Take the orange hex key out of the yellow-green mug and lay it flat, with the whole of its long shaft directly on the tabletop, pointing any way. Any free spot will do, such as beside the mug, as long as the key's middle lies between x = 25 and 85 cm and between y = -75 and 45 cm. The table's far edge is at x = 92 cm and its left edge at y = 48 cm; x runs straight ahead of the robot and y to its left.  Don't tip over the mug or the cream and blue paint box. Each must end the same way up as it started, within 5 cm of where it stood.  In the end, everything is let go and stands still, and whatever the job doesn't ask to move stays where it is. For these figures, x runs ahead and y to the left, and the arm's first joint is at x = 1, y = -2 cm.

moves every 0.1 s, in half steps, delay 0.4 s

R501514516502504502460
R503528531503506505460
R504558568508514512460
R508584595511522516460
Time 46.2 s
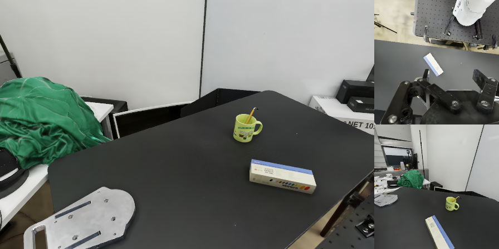C534 R584504359517597484424503435088e615441259

R510608619512530522467
R510622630512534524476
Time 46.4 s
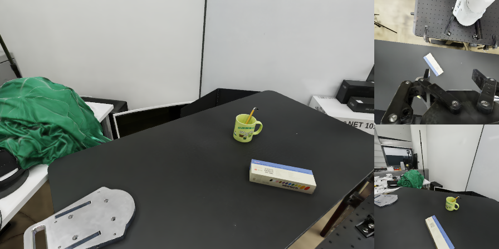C534 R584505360517597484424503435075e615441260

R509626636512534524486
R509628637514536525500
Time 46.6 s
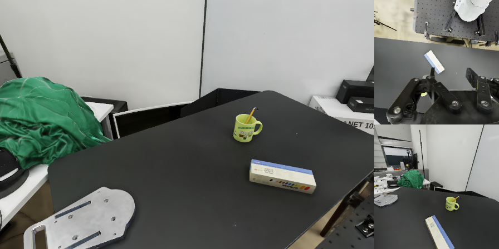C534 R584510366513598487422502438056e614440262

R506628639514536525500
R508628639516536525500
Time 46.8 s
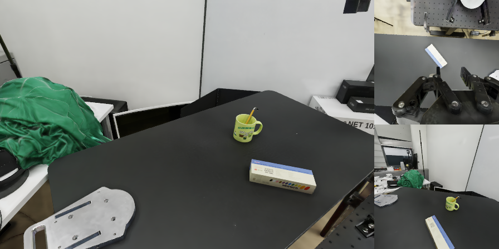C534 R585518376506599490418499443036e612439267

R508628639516534525500
R512630640516534525500
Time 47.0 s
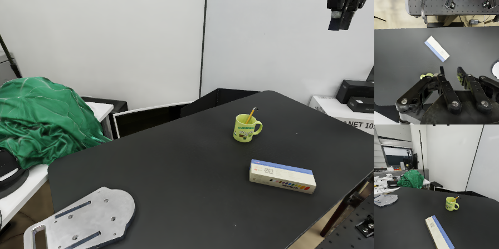C534 R585528385498600494413495451032e610438273

R512632640518534523500
R514632644518534523500
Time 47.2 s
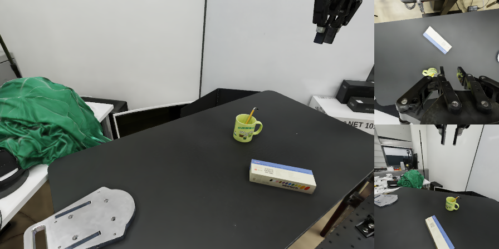C534 R585537395491600498409491459032e607438281

R513634646518534523500
R512636650518534523500
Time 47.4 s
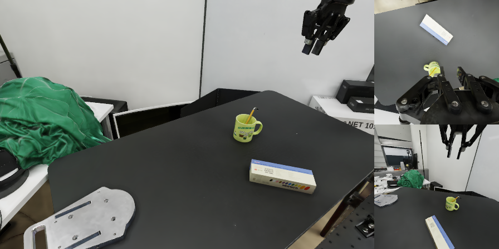C534 R585547404483598504407485467032e603438290

R512640650520536524500
R507646649520536524500
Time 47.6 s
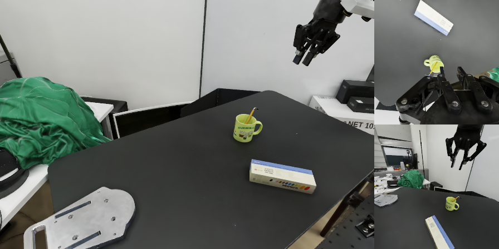C534 R585556413476597510405479475032e599440300

R502646640520536524500
R499646632520536524500
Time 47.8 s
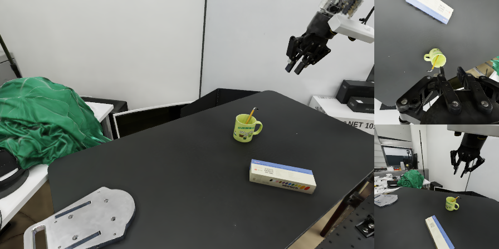C534 R586566422470594517405473484032e594444310

R497630613519532521500
R495614599519528520500
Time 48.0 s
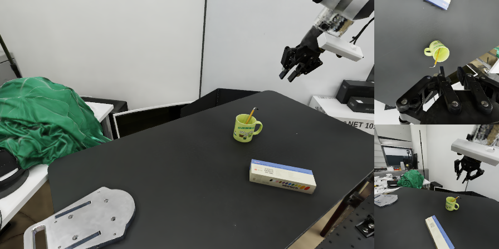C534 R586576431465591525406467492032e591450320

R497586577514520513500
R498560560513514508500
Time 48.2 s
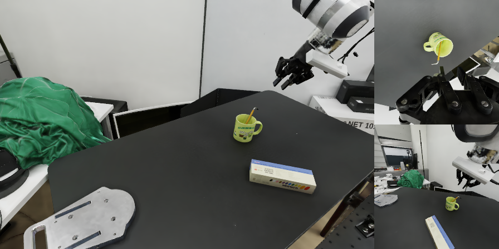C534 R585587438462587532408460499032e589457330

R500532547510508504500
R502512537508504499500
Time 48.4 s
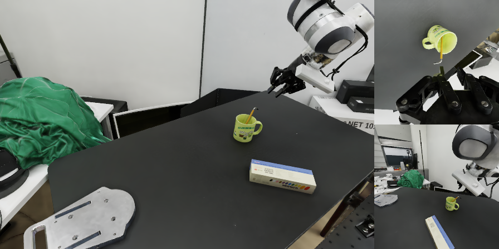C534 R584596444460583538411455505032e589463338

R505500527506502499500
R506496523505502497500
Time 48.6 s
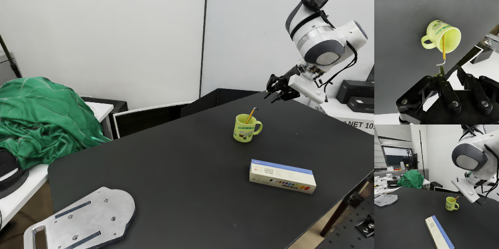C534 R584603447459581541413452507032e589468342

R507496519
R507498517
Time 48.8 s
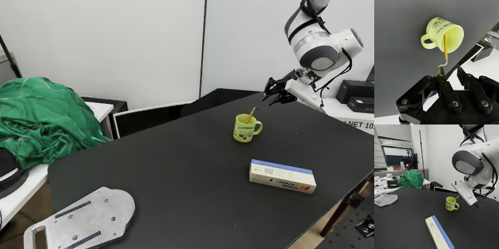C534 R583605449458580542413451508032e589470344

R504500513
R505502509
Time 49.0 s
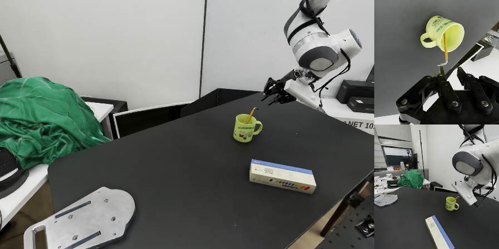C534 R583604449458580543413451507032e589471344

R503504505
hold
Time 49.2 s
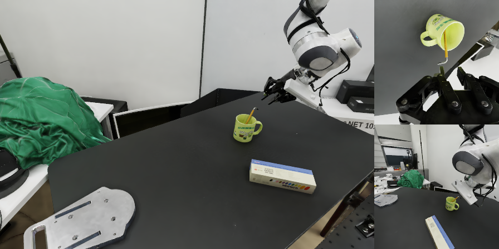C534 R584604451459580544413452507032e590471344

hold
hold
